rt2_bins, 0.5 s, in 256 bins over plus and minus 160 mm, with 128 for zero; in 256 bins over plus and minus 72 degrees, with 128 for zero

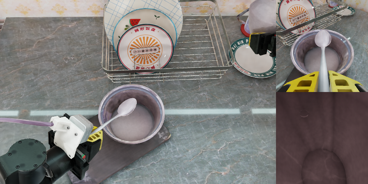R 524 -371 166, 87 28 -40, 31 -95 1, 79. L 209 102 179, 72 -60 -36, -63 -77 2, 9. Camera -9 5 707, 52 0 -85, 0 -100 0

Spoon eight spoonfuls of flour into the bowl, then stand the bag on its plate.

0 139 104 87 128 132 122 149 128 128 128 128 128 127 255
